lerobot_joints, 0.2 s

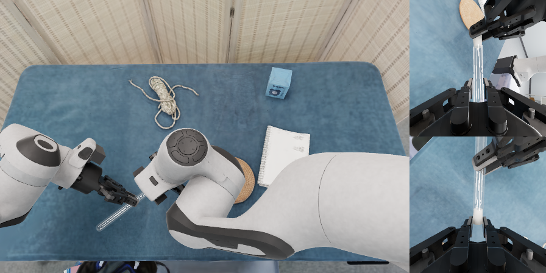R joints -23 28 60 -134 -34 158 -119, 412 132 125, 7 27 -96, 69 69 24, 18. L joints 7 8 11 -143 -43 109 42, 348 220 125, -25 -73 -63, -50 -46 73, 19. Camera 226 0 867, 40 4 -92, 7 -100 -1
{"right_j1.pos": -22.7, "right_j2.pos": 27.6, "right_j3.pos": 59.6, "right_j4.pos": -134.3, "right_j5.pos": -34.2, "right_j6.pos": 157.7, "right_j7.pos": -118.5, "right_grip.pos": 21, "left_j1.pos": 7.4, "left_j2.pos": 8.5, "left_j3.pos": 10.7, "left_j4.pos": -143.5, "left_j5.pos": -42.6, "left_j6.pos": 108.9, "left_j7.pos": 41.9, "left_grip.pos": 22}

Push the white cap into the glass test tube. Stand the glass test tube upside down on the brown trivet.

{"right_j1.pos": -22.0, "right_j2.pos": 27.1, "right_j3.pos": 59.5, "right_j4.pos": -134.6, "right_j5.pos": -33.9, "right_j6.pos": 158.1, "right_j7.pos": -117.1, "right_grip.pos": 0, "left_j1.pos": 7.4, "left_j2.pos": 8.5, "left_j3.pos": 10.8, "left_j4.pos": -143.5, "left_j5.pos": -42.6, "left_j6.pos": 108.9, "left_j7.pos": 41.9, "left_grip.pos": 0}
